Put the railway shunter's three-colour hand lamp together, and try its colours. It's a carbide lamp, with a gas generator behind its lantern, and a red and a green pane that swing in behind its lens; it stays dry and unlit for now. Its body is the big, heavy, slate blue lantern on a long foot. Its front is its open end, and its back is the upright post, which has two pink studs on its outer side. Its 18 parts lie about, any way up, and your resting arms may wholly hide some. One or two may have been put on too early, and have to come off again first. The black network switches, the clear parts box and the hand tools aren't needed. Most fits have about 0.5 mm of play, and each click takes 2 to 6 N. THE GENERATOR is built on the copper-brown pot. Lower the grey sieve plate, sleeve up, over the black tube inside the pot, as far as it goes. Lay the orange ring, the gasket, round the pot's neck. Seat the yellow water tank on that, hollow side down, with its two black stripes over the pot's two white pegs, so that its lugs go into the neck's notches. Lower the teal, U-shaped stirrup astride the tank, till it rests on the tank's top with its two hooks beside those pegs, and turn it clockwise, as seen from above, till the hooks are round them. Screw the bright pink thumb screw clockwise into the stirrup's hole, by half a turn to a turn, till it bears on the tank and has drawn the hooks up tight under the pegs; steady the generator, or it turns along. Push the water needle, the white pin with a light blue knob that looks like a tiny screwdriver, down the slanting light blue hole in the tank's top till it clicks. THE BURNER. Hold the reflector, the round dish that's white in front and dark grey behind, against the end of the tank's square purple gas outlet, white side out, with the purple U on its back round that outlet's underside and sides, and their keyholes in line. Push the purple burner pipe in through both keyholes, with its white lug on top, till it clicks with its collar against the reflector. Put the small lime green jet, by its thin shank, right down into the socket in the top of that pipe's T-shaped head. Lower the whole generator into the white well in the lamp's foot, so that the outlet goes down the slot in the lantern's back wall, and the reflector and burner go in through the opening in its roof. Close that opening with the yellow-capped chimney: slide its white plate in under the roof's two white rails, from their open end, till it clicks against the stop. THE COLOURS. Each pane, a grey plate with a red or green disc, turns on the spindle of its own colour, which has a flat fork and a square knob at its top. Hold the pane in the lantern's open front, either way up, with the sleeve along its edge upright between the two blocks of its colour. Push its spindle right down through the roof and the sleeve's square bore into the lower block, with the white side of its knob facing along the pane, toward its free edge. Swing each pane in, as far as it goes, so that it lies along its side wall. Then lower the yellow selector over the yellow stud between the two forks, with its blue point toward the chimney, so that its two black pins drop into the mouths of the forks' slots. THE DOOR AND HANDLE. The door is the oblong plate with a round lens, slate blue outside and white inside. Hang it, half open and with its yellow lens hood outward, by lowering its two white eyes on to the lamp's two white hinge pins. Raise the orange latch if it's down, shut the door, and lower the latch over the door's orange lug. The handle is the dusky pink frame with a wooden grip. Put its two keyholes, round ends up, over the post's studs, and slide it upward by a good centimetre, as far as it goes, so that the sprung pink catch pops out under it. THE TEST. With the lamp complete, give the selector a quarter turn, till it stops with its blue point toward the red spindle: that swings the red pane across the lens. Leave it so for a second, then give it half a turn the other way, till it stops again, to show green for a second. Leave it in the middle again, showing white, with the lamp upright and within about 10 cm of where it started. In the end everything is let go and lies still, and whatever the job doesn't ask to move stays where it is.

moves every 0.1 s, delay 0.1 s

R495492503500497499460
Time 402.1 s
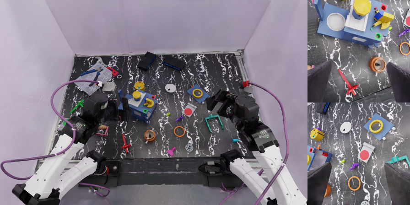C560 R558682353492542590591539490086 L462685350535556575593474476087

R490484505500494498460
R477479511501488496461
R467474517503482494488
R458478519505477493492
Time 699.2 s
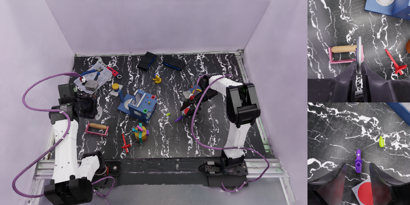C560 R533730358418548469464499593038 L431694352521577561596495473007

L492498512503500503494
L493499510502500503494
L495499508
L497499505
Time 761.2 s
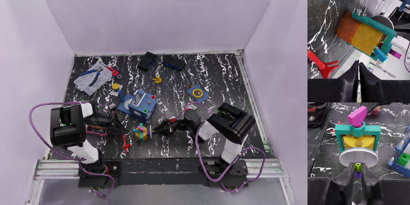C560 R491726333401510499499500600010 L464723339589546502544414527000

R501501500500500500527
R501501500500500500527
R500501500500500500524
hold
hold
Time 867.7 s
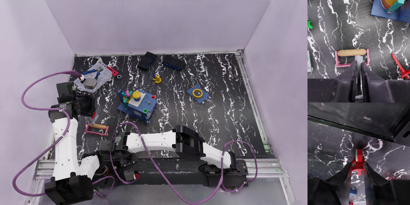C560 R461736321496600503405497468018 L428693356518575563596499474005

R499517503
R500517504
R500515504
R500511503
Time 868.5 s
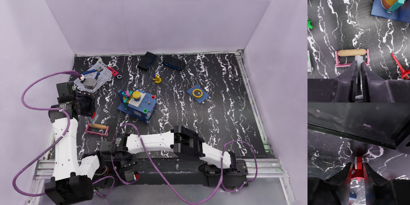C560 R461740321495600503405497468018 L428693356518575563596499474005

R501507503
R501505502
R500502501
hold
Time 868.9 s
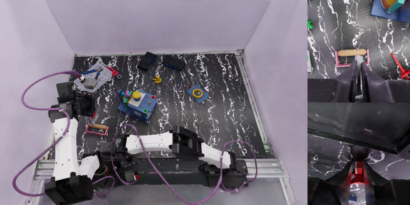C560 R461742321496600503405498468018 L428693356518575563596499474005

hold
hold
R500499501500501501481
R500499500500501501481
R500499500500501500489
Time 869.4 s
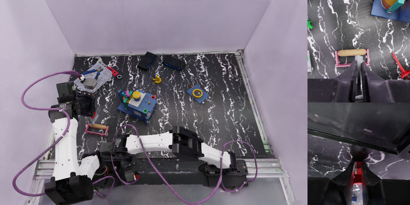C560 R461742321496600503405498468011 L428693356518575563596499474005

R500499500500501500490
R501499500500501500490
R501491499
R501484499500500499490
R501477500
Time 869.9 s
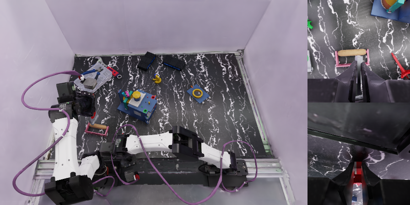C560 R461742321496600504405498469011 L428693356518575563596499474005

R499470500
R498473500
R499480500
R500486500
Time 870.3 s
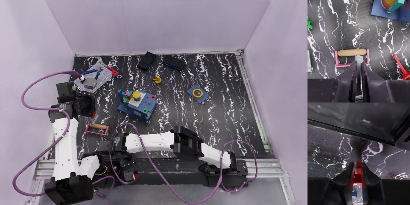C560 R461738321497600504405498469011 L428693356518575563596499474005

R499487501
R497487500
R497487500
R496488500
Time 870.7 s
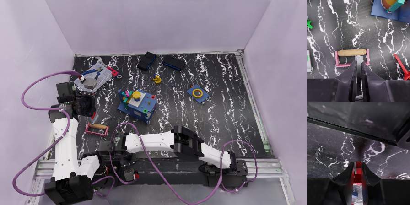C560 R462737321498600504405499469011 L428693356518575563596499474005

R498491500
R499493500
R499495500
R499496500
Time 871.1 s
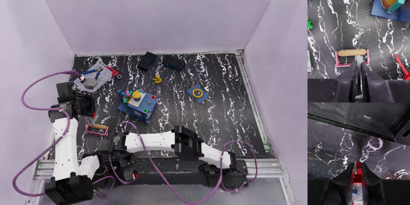C560 R461736321497600504405499469011 L428693356518575563596499474005

R499496501
R499496500
R499496500
R499496500
R499497500
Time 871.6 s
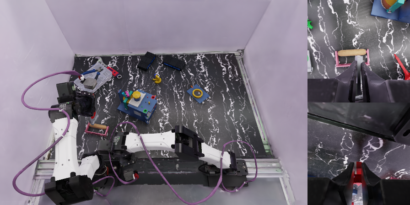C560 R461735321497600504405499469011 L428693356518575563596499474005

hold
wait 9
R494492505499501502490
R488483509499502505490
R482473518498505509490
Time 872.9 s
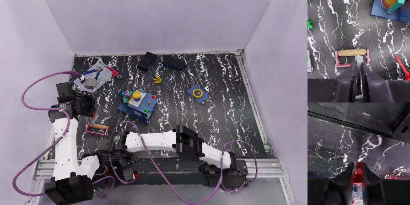C560 R460733321495600504405497469011 L428693356518575563596499474005

R481471527497507511490
R485474533495509510490
R491484524495507506490
R493485524494506507490
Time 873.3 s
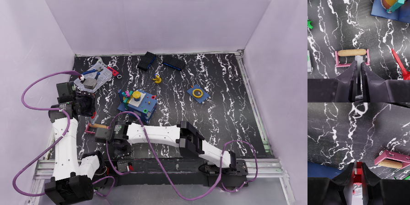C560 R455724329484599505404486474011 L428693356518575563596499474005

R494489524494506507490
R493487529493508508490
R491487523494506508490
R492484528494507510490
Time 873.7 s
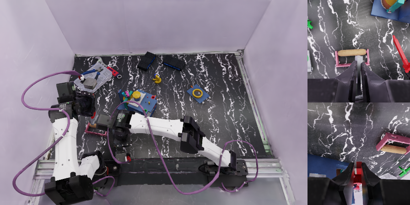C560 R455719337478598503404479481011 L428693356518575563596499474005

R496490528493507509490
R496487532493508510490
R494487526494507510490
R492480529495507513490
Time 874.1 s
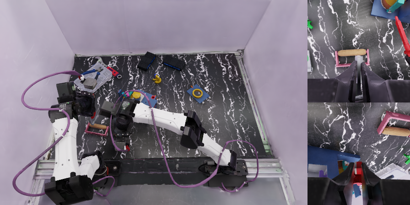C560 R455714348471596502405471491010 L428693356518575563596499474005

R493479529495507513490
R493474534495508515490
R492475527496506514490
R494474530497507515490
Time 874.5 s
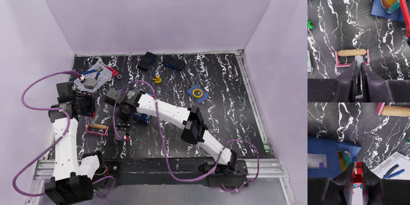C560 R456710358463593502407463499010 L428693356518575563596499474005

R496474529497507515490
R496473526497506515490
R499470530497507516490
R501470534497507516490
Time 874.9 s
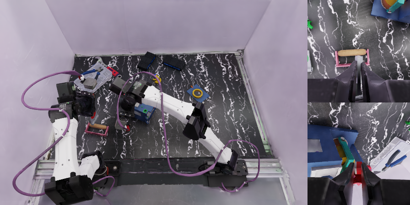C560 R458705367455589504411455506010 L428693356518575563596499474005

R502471535497507516490
R503471536497507516490
R504467536498507517490
R504462536498507518490
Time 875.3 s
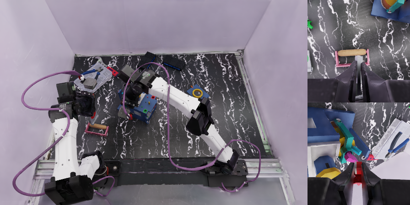C560 R462701377449586506415448514010 L428693356518575563596499474005

R499464526499505517490
R500461526500505517490
R502462526500505517490
R506460531500506518490
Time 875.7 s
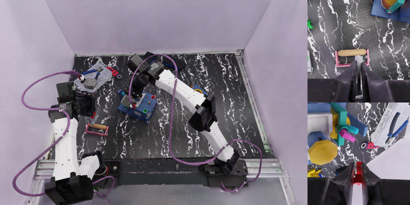C560 R467695388441580510423441522010 L428693356518575563596499474005

R503464526501505516490
R507461528502505517490 L501493497
R507458526502505518490 L502486494500502499496
R510456529502505519490 L503480492501503499496
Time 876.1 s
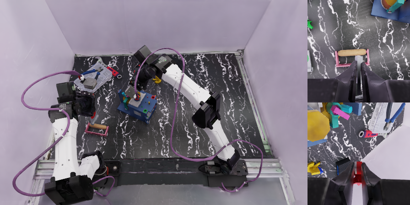C560 R472690396435575514430434527010 L428692355518575564596499474005

R506465522501503516490 L503485492500503499496
R514466529500505517490 L519480488499511498496
R520464534500506518490 L535471485499519497496
R523459534500506520490 L541469486499523497496
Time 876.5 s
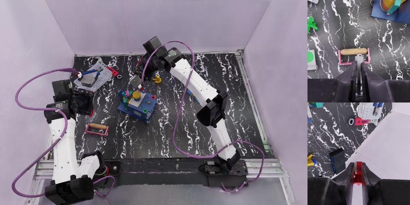C560 R478681404428567520440426531010 L429685354519574565596501471005

R527455534501507520490 L542476487498523497496
R524456528501505520490 L536489487495521498496
R510466515501502516490 L526498488494515498496
R509469513500501516490 L524497490496515499496
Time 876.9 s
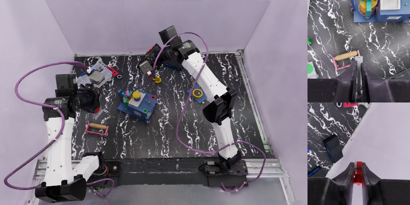C560 R489672415423557528454419536010 L440676352533573561587501451005

R513470514500501516490 L524497492496515500496
R520467518499502517490 L530494491497518500496
R518470516500502515490 L523496494497515500496
R519466514500502516490 L521499494497514501496
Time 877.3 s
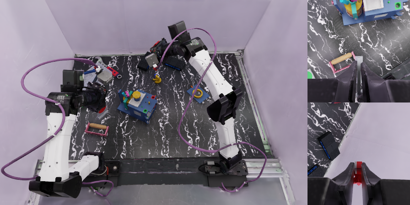C560 R495667419419549531464416539010 L447674350540574554579501439005

R518463510500501518490 L522500493497515502496
R523460509498501520490 L527498493497518502496
R526459505494501523490 L532499493497522504496
R529459503492501524490 L532501494497523506496
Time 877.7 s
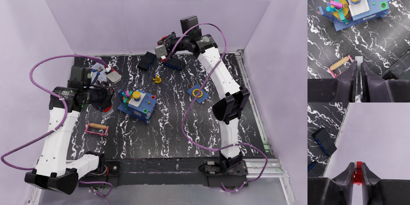C560 R503660423415540535477413544010 L454673349546576546569501428005

R517469499493498520490 L524503494497518505496
R506476492491495519490 L522505495498516506496
R497482488490494517490 L518505495498514507496
R496489487488493515490 L520504495499515507496
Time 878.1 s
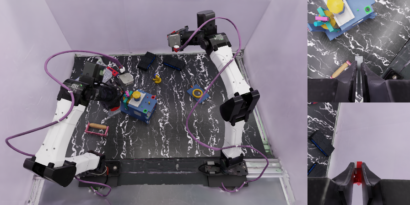C560 R512654423411529536493415552010 L463673348551579535554503416005

R495489490492494512490 L514504496499512505496
R496489491494495510490 L509506496499509505496
R496493492494495509490 L507505496499508505496
R496494491494495508490 L510505495499509505496
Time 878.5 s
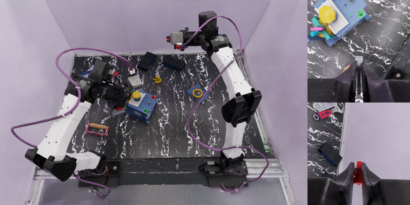C560 R510654419408525531499420560010 L468674347551581529543505410005

R496494492495495508490 L510505496499508505496
R496495493495495507490 L508505496499507504496
R497494493495496507490 L507504496499507504496
R497494493496496507490 L507504496499507504496
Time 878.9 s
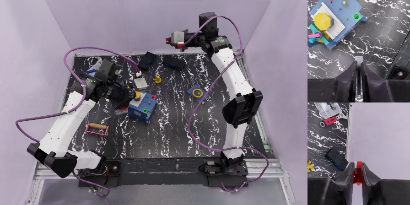C560 R509654417407523527501425566010 L471675347551582525536506407005

R497494494497496506490 L505504496499506504496
R498493496499496505490 L502504496499504503496
R498492498501497504490 L499503496499502502496
R498493499501497503490 L499502496
